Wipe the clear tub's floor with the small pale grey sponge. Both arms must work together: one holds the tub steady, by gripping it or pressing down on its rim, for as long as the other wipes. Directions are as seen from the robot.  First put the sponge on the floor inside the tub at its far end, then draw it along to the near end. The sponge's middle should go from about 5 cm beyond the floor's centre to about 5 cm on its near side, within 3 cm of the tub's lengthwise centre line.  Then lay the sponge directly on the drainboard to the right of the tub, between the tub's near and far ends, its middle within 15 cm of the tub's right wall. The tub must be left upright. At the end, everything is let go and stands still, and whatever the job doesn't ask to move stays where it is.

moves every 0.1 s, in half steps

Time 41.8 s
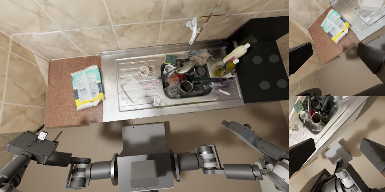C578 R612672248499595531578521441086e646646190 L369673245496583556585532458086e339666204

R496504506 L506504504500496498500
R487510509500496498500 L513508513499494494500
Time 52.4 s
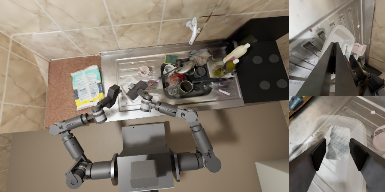C578 R468744326458580543571500570042e560671263 L447739318529579555535438570000e366687245

hold
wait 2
R498510504 L502504504
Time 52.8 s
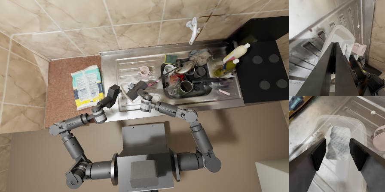C578 R468744326458580543571500570042e560672263 L448739318529579555535438570000e366687245

R496518506 L503506506
R489536511 L507516515
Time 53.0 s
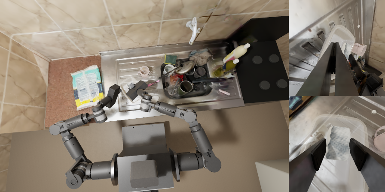C578 R468746327458580543571500570042e558673262 L448740319529579555535438570000e367688246

R483550517498500498490e459532488 L510526523498498502500
R483554511e459532488 L508530519
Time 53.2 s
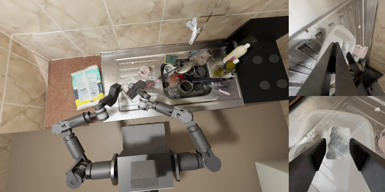C578 R466752329459581543571499570042e554677262 L449743321528579554535439571000e368689247

R486548505 L507528513
R494544503 L503524506
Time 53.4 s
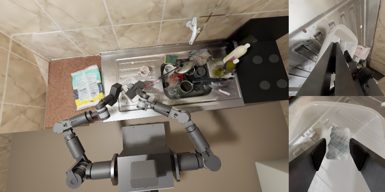C578 R465757329459581542571499570042e552680261 L449746322528579554535439571000e369690248

R498538500 L502522500
R500526500 L500516500
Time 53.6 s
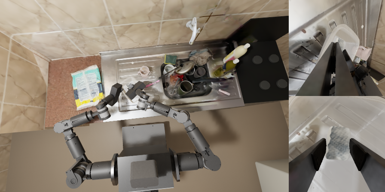C578 R465760329459581542571499570042e552682262 L450748323528579554535439571000e369691248

R500516500 L500510500
R498508500
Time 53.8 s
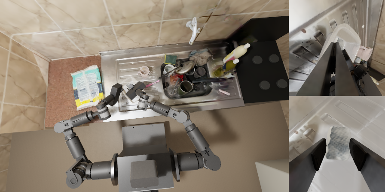C578 R465762329459581542571499570042e551683262 L450749323528579554535439571000e369692248

hold
hold
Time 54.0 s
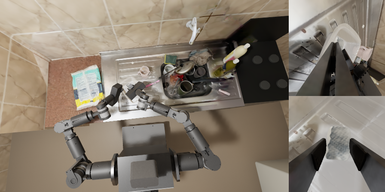C578 R465762329459581542571499570042e551683262 L450749323528579554535439571000e369692248

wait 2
R500502500 L500502500
R500506500 L500504500
R500508500 L500506500
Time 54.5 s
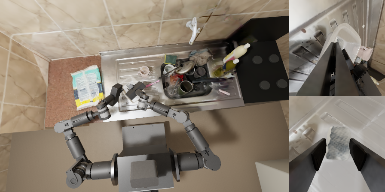C578 R464762329459581542571499570042e551683262 L450749322528579554535439571000e369692248

R500506500 L500506500
R500506500 L500506500
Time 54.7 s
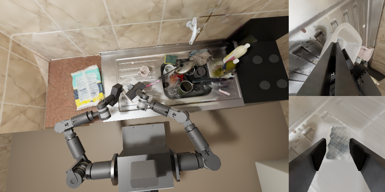C578 R464763329459581542571499570042e551684262 L450750323528579554535439571000e369692248

R500506500 L500506500
R500506500 L500506500
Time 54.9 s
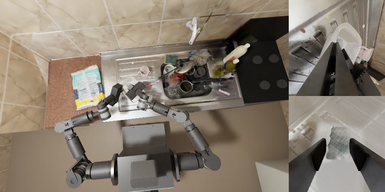C578 R464763330459581542571499570042e551684262 L450750323528579555535439571000e369693248

R500504500 L500504500
hold
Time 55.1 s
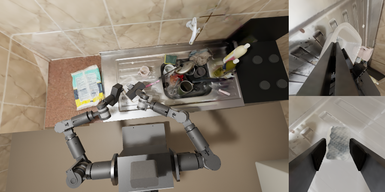C578 R464764330459581543571499570041e551684262 L450750323528579555535438571000e369693248

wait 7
R500502500
hold
hold
hold
R504500494500502500490 L498504498
R507500489500504500490 L498504498
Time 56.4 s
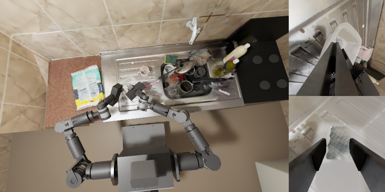C578 R464764329459580543572499570041e551683262 L450750323528579555535438570000e369693248

R514498481498506496490
R518498473496506496490
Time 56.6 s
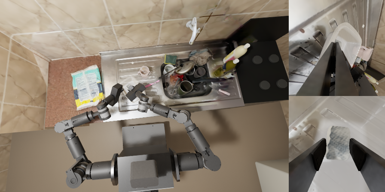C578 R466763326461581543573499568041e552681261 L450750323528579555535438570000e369693248

R521498470496508496490
R525498470496508496490
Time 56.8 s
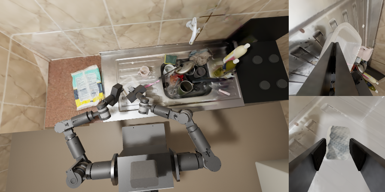C578 R468763323463583543575499566041e553677261 L450750323528579555535438570000e369693248

R525498468494508496490
R525498468494508496490
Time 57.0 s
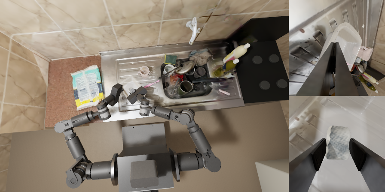C578 R470763319466584542577500564041e553674260 L450750323528579555535438570000e369693248

R523496468494508496490
R525498468494508496490e514484501
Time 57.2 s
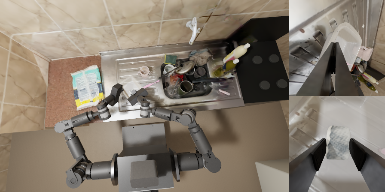C578 R472763316468585541579500561041e554672259 L450750323528579555535438570000e369693248

R523498468496510496490e516488503
R523498470496508496490
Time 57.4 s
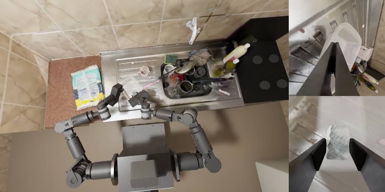C578 R474763313470586541581499559041e556671260 L450750323528579555535438570000e369693248

R516498477496504496490
R511498487496504498490
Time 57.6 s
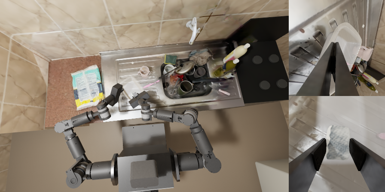C578 R476763310473587540582499558041e556669259 L450750323528579555535438570000e369693248

R504500494
hold
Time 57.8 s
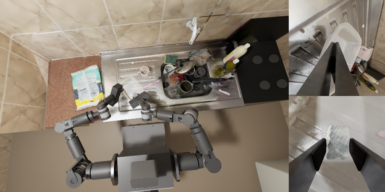C578 R477763310473588540582499557041e556669259 L450750323528579555535438570000e369693248

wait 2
R500490502
R498482502 L500500500
